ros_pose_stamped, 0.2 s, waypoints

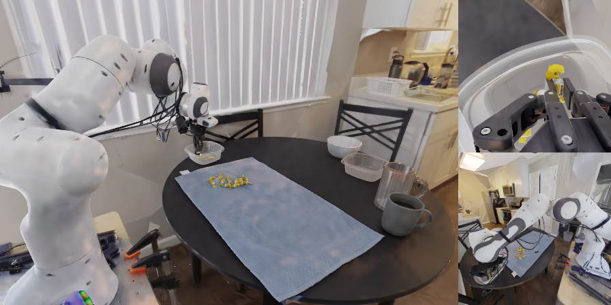R 551 520 24, -4 11 -99, 29 95 10, 14. Camera 58 -499 528, 51 76 -40, 83 -55 0
pose: {position: {x: 0.5506, y: 0.5204, z: 0.0240}, orientation: {x: -0.145, y: -0.988, z: -0.053, w: 0.026}}
gripper: {position: 0.0139}

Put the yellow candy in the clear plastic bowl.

pose: {position: {x: 0.5506, y: 0.5219, z: 0.0237}, orientation: {x: -0.139, y: -0.988, z: -0.056, w: 0.029}}
gripper: {position: 0.0000}
